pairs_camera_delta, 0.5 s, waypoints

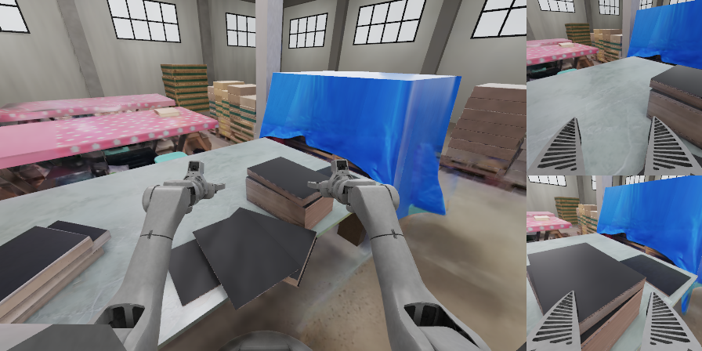R 253 34 878, 1 -4 100, 100 -1 -1, 119. L -226 41 874, -3 -3 100, 100 1 3, 119. Base. Camera 665, 1 -88 -47

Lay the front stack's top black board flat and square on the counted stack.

R: position x=+0 y=+0 z=+0 | L: position x=+0 y=+0 z=+0 | base forward=+25 left=-6 turn_left=-2.5
